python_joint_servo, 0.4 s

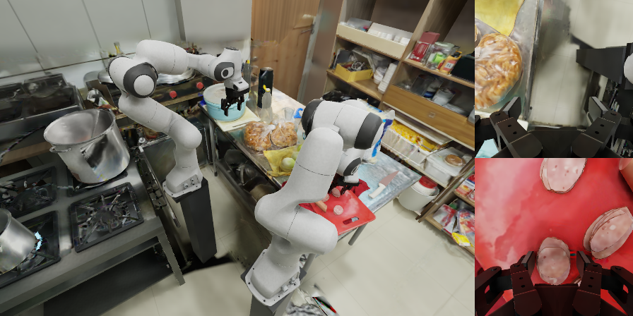R joints 16 25 -9 -132 8 155 94, 515 -275 31, -2 -1 -100, -68 74 1, 52. L joints 0 -40 1 -154 1 113 45, 330 335 314, -1 0 -100, -100 0 1, 85. Camera -389 -502 976, 49 55 -67, 74 -67 0
right.servo_j([0.280, 0.435, -0.157, -2.300, 0.131, 2.701, 1.634])
right.gripper.move(0.052)
left.servo_j([0.000, -0.698, 0.015, -2.680, 0.009, 1.970, 0.794])
left.gripper.move(0.085)

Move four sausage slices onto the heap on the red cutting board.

right.servo_j([0.269, 0.436, -0.146, -2.309, 0.156, 2.736, 1.592])
